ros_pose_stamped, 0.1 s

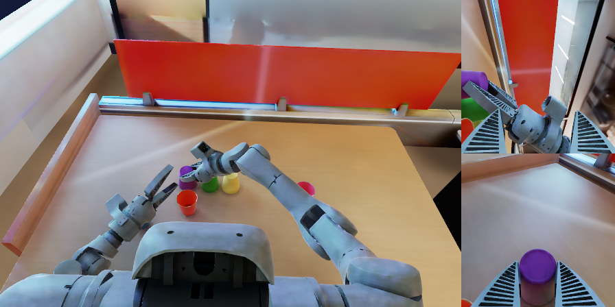R 609 144 78, 35 61 -70, 87 -50 0, 56. L 492 172 200, 83 -55 11, -14 -1 99, 106. Camera -84 -17 959, 68 0 -74, 3 -100 3
right_pose: {position: {x: 0.6091, y: 0.1441, z: 0.0782}, orientation: {x: -0.799, y: -0.463, z: -0.333, w: 0.192}}
right_gripper: {position: 0.0556}
left_pose: {position: {x: 0.4923, y: 0.1719, z: 0.1999}, orientation: {x: 0.601, y: 0.290, z: 0.380, w: 0.641}}
left_gripper: {position: 0.1065}

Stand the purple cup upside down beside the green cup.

right_pose: {position: {x: 0.6091, y: 0.1442, z: 0.0781}, orientation: {x: -0.799, y: -0.463, z: -0.332, w: 0.192}}
right_gripper: {position: 0.0495}
left_pose: {position: {x: 0.4923, y: 0.1719, z: 0.1999}, orientation: {x: 0.601, y: 0.289, z: 0.380, w: 0.641}}
left_gripper: {position: 0.1075}
